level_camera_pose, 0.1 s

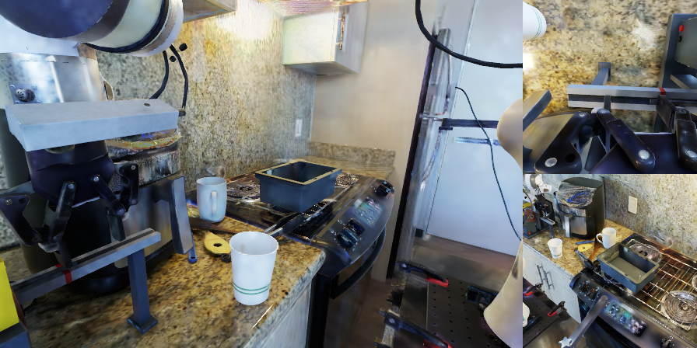R -208 178 290, 4 100 7, -55 8 -83, 56. Camera 319, 1 25 97, 100 -3 0
R448544322504600507445508417056

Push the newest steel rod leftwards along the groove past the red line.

R446545320504600506445507417055
